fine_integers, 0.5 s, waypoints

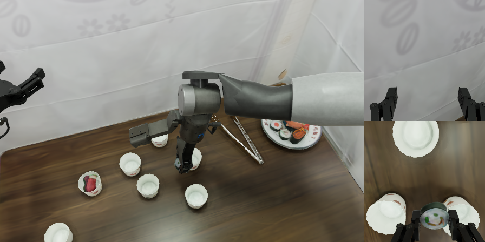R 443 -48 100, 2 15 -99, 98 -20 -1, 33. L 574 211 416, 82 -56 -14, -56 -83 0, 72. Camera 123 74 801, 52 -20 -83, -36 -93 0
44330,-4821,10049,-23545,-19172,-1698,3320,57412,21148,41601,20237,-6199,17571,7240

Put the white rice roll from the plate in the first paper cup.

40500,14465,10040,-22381,-16842,-5462,2134,57408,21149,41604,20237,-6192,17582,7240
